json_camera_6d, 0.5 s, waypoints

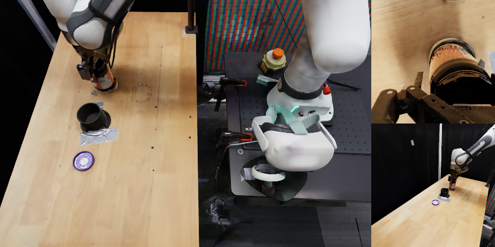R -303 -182 844, 1 46 89, -25 86 -44, 88. Camera 745, 0 -46 -89
{"arm": {"position": [-0.303, -0.182, 0.844], "rotation": [0.968, 0.220, -0.124, -0.252, 0.860, -0.443], "gripper": 0.088}}

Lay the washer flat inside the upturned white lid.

{"arm": {"position": [-0.305, -0.213, 0.784], "rotation": [0.969, 0.221, -0.112, -0.248, 0.862, -0.443], "gripper": 0.088}}
